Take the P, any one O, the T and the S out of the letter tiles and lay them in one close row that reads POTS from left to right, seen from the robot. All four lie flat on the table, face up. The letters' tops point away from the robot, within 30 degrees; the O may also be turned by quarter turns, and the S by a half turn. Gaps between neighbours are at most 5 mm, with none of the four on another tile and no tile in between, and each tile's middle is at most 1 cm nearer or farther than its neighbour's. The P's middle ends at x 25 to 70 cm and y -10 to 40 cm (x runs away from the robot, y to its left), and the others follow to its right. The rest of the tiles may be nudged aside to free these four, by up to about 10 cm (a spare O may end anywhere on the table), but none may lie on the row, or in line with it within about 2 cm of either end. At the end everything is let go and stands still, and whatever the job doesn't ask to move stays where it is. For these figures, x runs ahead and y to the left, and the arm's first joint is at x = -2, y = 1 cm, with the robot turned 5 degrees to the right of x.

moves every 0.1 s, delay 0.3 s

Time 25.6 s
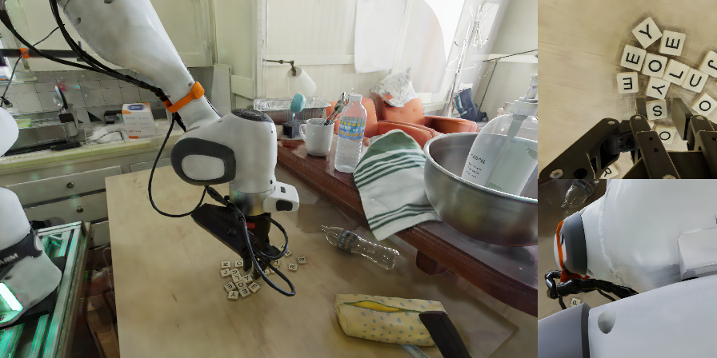C527 R493618364500600500429500570030e410471364

R499504500
R499504500
R499503500
hold
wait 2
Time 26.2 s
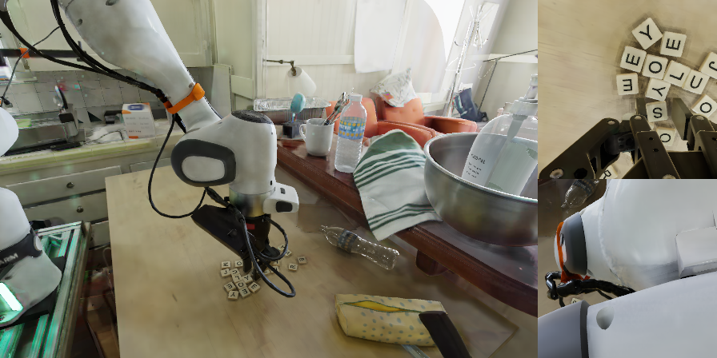C527 R492619364500600499429500570030e411471364

hold
R500501500500501500470
R499501500500501500470
R499501500500501500474
R499501500501500500481
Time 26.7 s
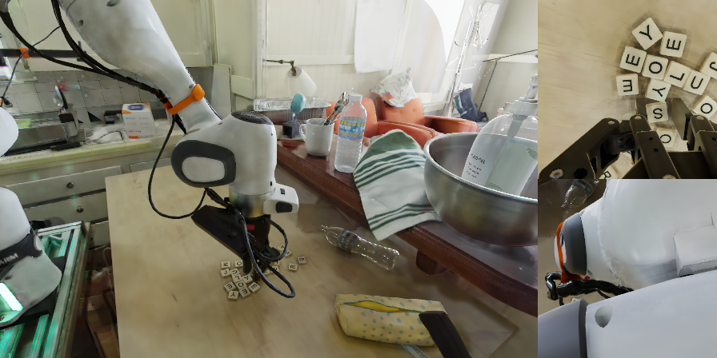C527 R492620364500600499429500570027e411471364

R499500500501500500482
R499500500501500500482
R499493501
R499486501
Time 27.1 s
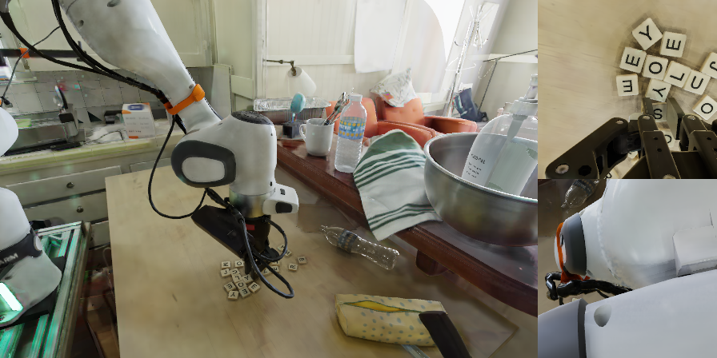C527 R492620364500600499429500571019e410471364

R493478511501512500490
R488471520501523500490
R475470537501524501490
R463471550501520502490
R455476558500512502490
R451481559500506502490
R450487558499503502490
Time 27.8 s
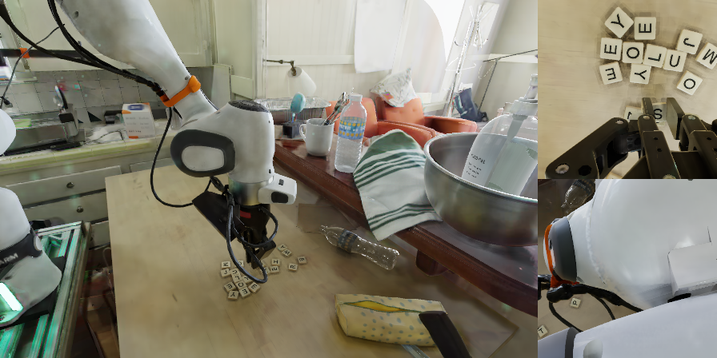C527 R492615371502600500444501583019e407469365

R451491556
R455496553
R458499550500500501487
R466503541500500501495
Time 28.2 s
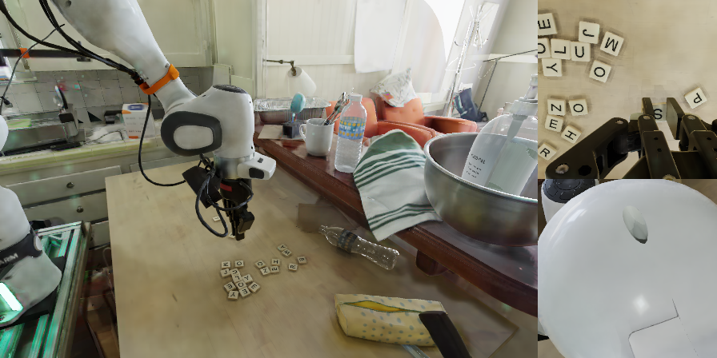C527 R481612390501600500450500587016e399466368

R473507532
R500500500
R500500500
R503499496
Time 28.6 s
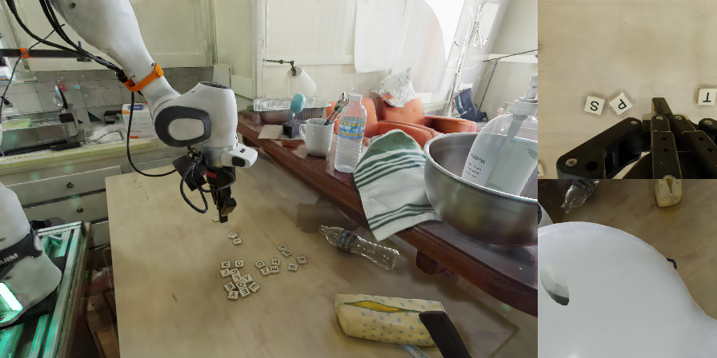C527 R470613406499600500450500587000e396465371

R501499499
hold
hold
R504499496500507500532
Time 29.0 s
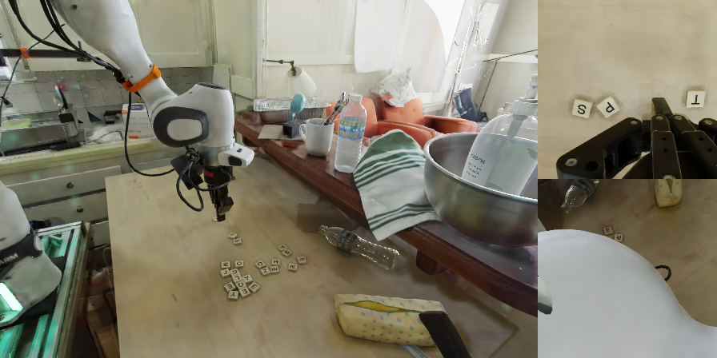C527 R469613408499600500451500587000e395465372

R507499492500515500532
R510499488500530500529
R512499486500541500519
R514498485500548500509
R514498486500552500500
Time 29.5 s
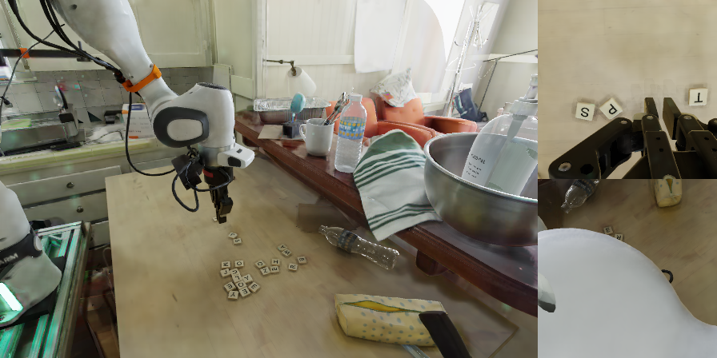C527 R470613406500600500462500592024e396465371

R513498487500554500500
R512499489501554501500
R511499490501554501500
R511499491501554501500
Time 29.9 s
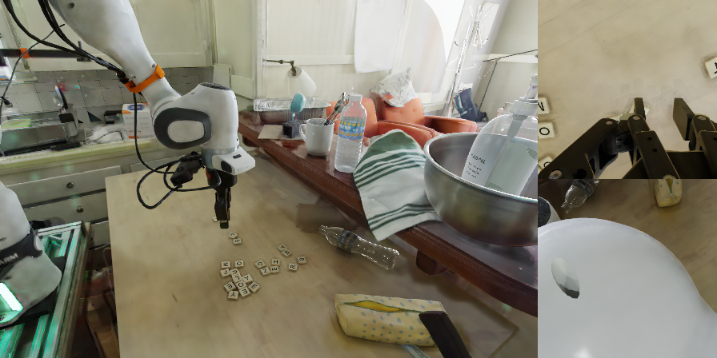C527 R473613401501600500511500599033e396465371

R511499491500555501500
R511498491500555501500
R510498490501552502500
R510498490501548502500
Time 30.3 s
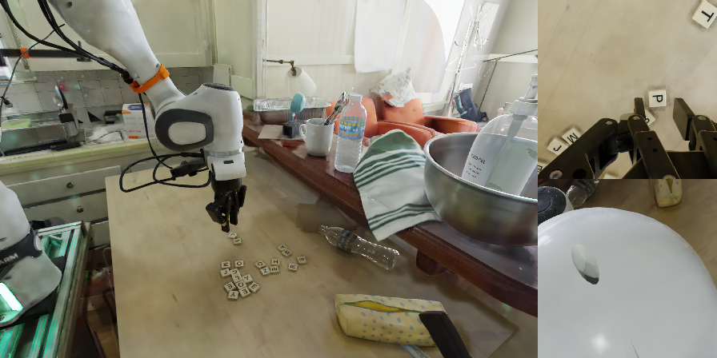C527 R477612397501600500561499579033e397465370

R509499491501540502500
R507501492500532502500
R504501497500521502500
R501501500500512503500
